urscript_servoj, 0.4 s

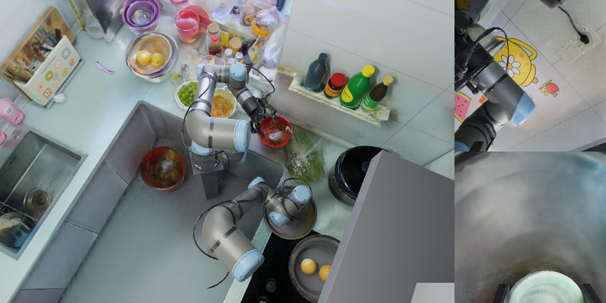R joints -59 -85 -141 -45 88 240, 360 -153 57, 0 -1 -100, 48 88 0, 55. L joints -18 -77 -128 -155 51 42, 307 169 329, 39 -92 0, 68 29 67, 88. Camera -15 -418 1824, 7 33 -94, 98 -20 0
servoj([-1.0236, -1.4792, -2.4533, -0.7820, 1.5383, 4.1906]) # right
rq_move(96) # right
servoj([-0.3119, -1.3482, -2.2340, -2.7129, 0.8823, 0.7412]) # left
rq_move(0) # left

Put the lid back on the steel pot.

servoj([-1.0235, -1.4711, -2.4401, -0.8029, 1.5379, 4.1906]) # right
rq_move(214) # right
